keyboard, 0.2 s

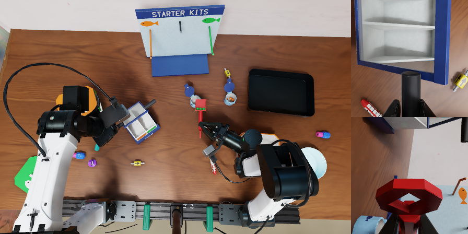R 97 781 167, -85 14 50, -10 -99 10, 13. L -205 700 139, 30 94 15, 60 -7 -79, 13. Camera 874, 0 97 25, 100 0 0

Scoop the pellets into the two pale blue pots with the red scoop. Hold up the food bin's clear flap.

R> a2 f3 w1 k1 l2 x13 L> d3 f8 s7 i4 j2 x5
